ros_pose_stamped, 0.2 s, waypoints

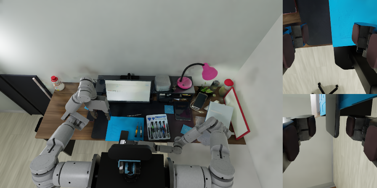R 293 115 12, 16 95 -28, -6 -27 -96, 68. L 440 270 207, 0 0 -100, -14 -99 0, 96. Camera -104 -39 1334, 57 1 -82, 3 -100 1
right_pose: {position: {x: 0.2927, y: 0.1151, z: 0.0118}, orientation: {x: -0.796, y: 0.072, z: -0.047, w: 0.599}}
right_gripper: {position: 0.0685}
left_pose: {position: {x: 0.4398, y: 0.2698, z: 0.2074}, orientation: {x: 0.998, y: -0.068, z: 0.001, w: 0.001}}
left_gripper: {position: 0.0955}

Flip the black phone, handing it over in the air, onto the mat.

right_pose: {position: {x: 0.2926, y: 0.1150, z: 0.0119}, orientation: {x: -0.796, y: 0.072, z: -0.047, w: 0.599}}
right_gripper: {position: 0.0684}
left_pose: {position: {x: 0.4399, y: 0.2698, z: 0.2076}, orientation: {x: 0.998, y: -0.068, z: 0.001, w: 0.001}}
left_gripper: {position: 0.0968}
